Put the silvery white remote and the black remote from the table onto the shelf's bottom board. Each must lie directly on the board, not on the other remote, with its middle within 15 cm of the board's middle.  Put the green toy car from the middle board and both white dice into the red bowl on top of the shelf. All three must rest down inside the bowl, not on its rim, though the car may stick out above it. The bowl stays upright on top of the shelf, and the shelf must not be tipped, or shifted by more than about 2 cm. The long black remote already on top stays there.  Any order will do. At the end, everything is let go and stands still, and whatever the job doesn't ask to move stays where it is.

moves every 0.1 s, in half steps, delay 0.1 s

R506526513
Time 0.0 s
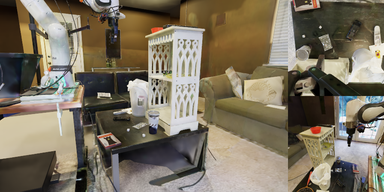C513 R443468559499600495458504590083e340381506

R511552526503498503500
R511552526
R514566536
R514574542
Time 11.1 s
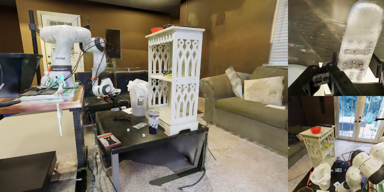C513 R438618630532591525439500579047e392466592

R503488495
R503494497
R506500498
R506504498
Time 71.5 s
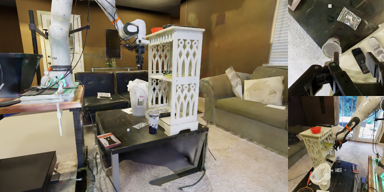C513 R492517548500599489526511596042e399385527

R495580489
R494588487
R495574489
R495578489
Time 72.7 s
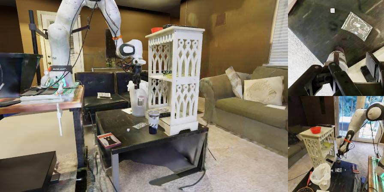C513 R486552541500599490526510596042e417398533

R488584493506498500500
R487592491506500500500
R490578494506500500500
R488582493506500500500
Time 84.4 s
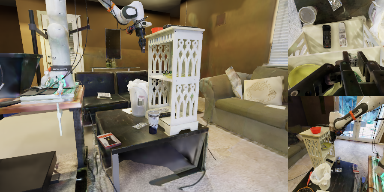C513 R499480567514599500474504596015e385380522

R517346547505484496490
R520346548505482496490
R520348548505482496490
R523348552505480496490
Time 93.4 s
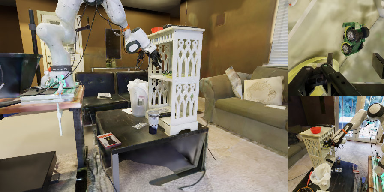C513 R536509574557570543523436573059e425405503

R514514521524498512500
R510510522522496513500
R508508523523496514500
R508506523523496514500
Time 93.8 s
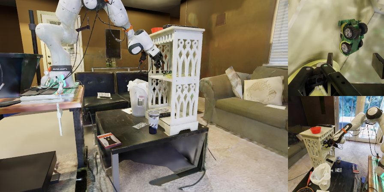C513 R540511575554567550527429565059e429412494

R504506522518494514500
R498506521513494509500
R491506521505494505500
R486506523501494504500
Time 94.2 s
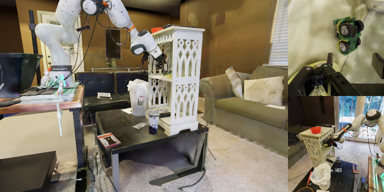C513 R543511574551565556531425558059e430417488

R482506524499494502500
R481504522499492502500
R484504517
R486504510
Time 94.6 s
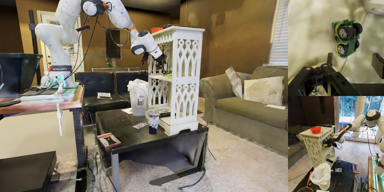C513 R542511576550564558530424558059e430418488

R491504505
R494504502
R496502499
R498502499
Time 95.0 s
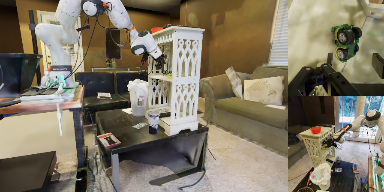C513 R541511577549565559530425558059e431419488

hold
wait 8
R511518511498508499500
R523536529498514499500
R535548542498516499500
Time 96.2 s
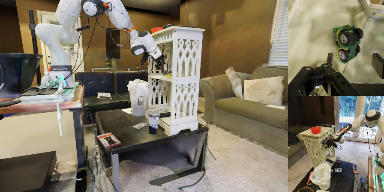C513 R541513578549565558531425558059e431419489

R544550552499516498500
R549542549501514498500
R551540540504512499500
R545536527504508499500
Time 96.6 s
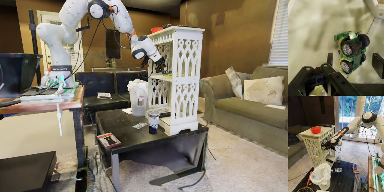C513 R544519584552567553534426558059e435421499

R540536518504506499500
R532528510506506498500
R524524506506506500500
R518520505504504501500
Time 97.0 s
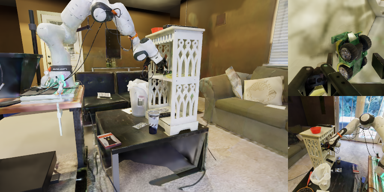C513 R548522587553566553535426558059e438424503

R516516504
R512514505504504499460
R510516506504502499460
R510516506502502499460
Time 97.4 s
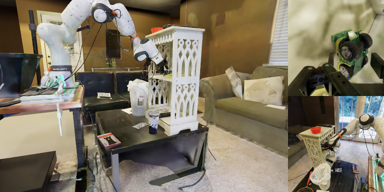C513 R549522587554566553536426557051e438425503

R507512504502500499460
R505508503500500500462
R496512501501498502470
R494512500501498502470
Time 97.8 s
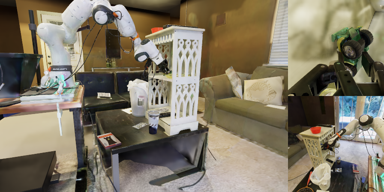C513 R551522587555565552536425555029e439427504

R492512500501498502470
R492512500
R492512500
R492512500
R492512500
R489502499
R485490498
R475490492
R468488490
R461488488
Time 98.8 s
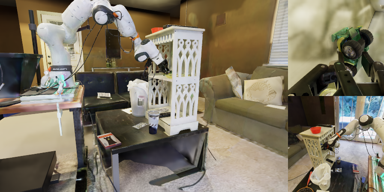C513 R551522587555565553536425555029e439427503

R456488485
R456488483
R453488482
R453488480
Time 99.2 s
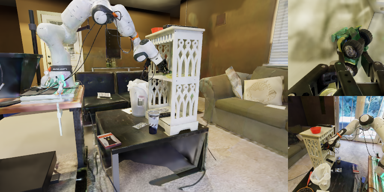C513 R549522587555564553536424554028e439426502

R455488481
R460488482496496501490
R463488485494496502490
R467488486494496502490
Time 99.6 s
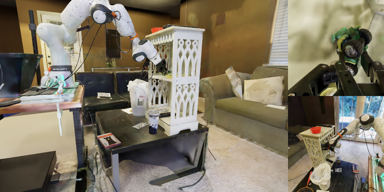C513 R547522586556564553536424554027e438426500

R470490488
R472490487
R472490487
R473490487
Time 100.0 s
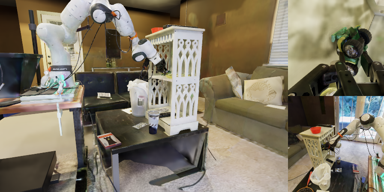C513 R546521586555564553536424555026e438425500

R479492491
R486494496
R494498502
R500498506
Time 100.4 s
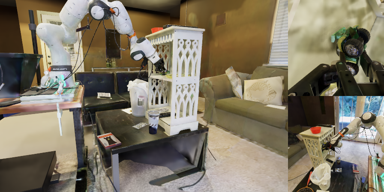C513 R543520584555566552535426557025e436422499

R504498507
R504498507
R504498507
R506498507
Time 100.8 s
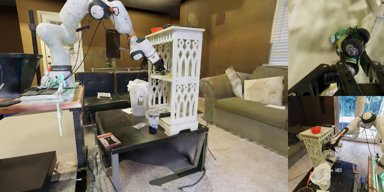C513 R542520584554566552536426557024e436421499

R505498505
R507498504
R509498502
R509498502
R492474492499506502490
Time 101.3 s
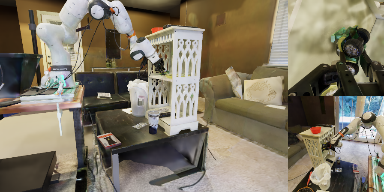C513 R542520584554566553536426556024e435421499

R473452485494512508490
R453434472489518511490
R430422459481520516490
R416426444476522517490
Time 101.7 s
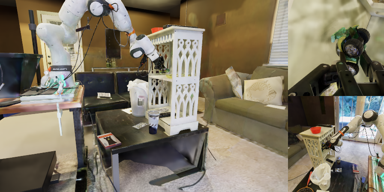C513 R541515584554567551540427555024e432415502

R408432430472522518490
R421448431475518513490
R419452425477516513490
R416456424477514513490
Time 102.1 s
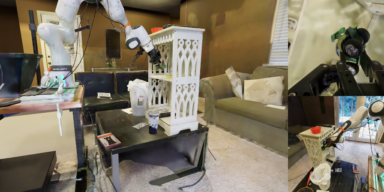C513 R532506579552576540550435558024e419398512

R419464425479514514490
R414434430479512514490
R408404436481508516490
R406374445484506517490
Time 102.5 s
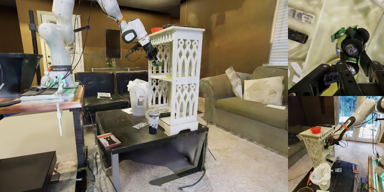C513 R523499571548583530556445562024e405388518

R407354449486504516490
R411348456490502515490
R415348463492500515490
R422352474496500514490
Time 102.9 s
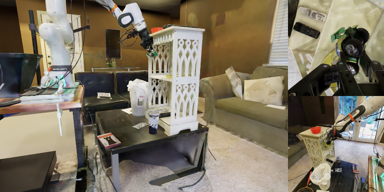C513 R513478565540588523561455565024e384379521

R433352483497498513490
R448348494501496512490
R459348501505496509490
R482348511508494506490
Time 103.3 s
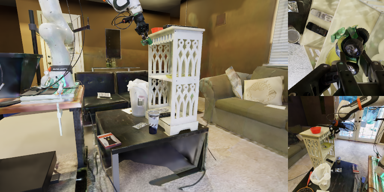C513 R503455562534592520564462567023e367377523

R502350522511492503490
R538362541516488500490
R568372558521486494490
R588388579523484492490
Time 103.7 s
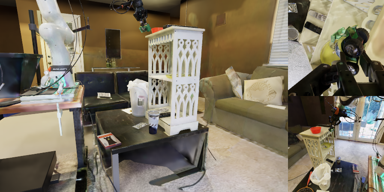C513 R502432563534591522562460568023e363377523

R601400594525480491490
R600430599521480494490
R596452600520480497490
R589468598516482498490
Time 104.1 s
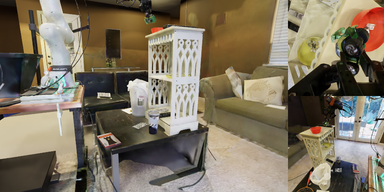C513 R512416573538587531555451568023e372377522

R571482578512486499490
R570500574508486498490
R570514574505488496490
R574524579505488495490
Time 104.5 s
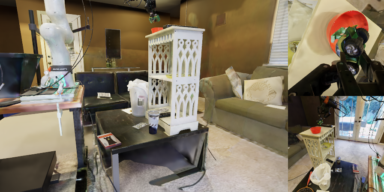C513 R520414584537585538550448569023e384379522

R563544563505492495490
R550556546505494495490
R537560527505496496490
R527554515503498497490
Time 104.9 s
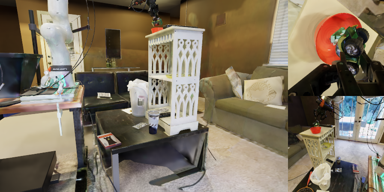C513 R526419591536585540547447570023e392382522

R518544512503498495490
R513538511503496495490
R511534511502496493490
R509532510502496493490
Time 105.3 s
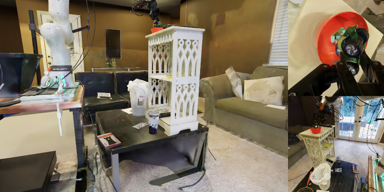C513 R528425591536585540548447570023e394382522

R509532510502496493490
R507532510503496495490
R507532509503494495490
R507528509503494495490
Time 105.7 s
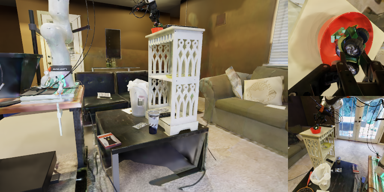C513 R528428592536585539549447569023e394382522

R507520510503494495490
R507514510503496495490
R509512510505496495522
R509510510505496495522
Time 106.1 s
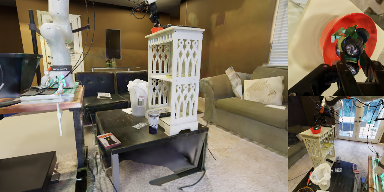C513 R528430592536585539548447570023e394382522

R509510510503496495522
R505512509503496497514
R503508510503496497506
R502506506
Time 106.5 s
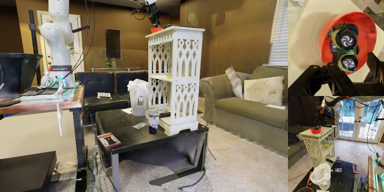C513 R529430592537584540547446570045e394382522

hold
hold
hold
hold
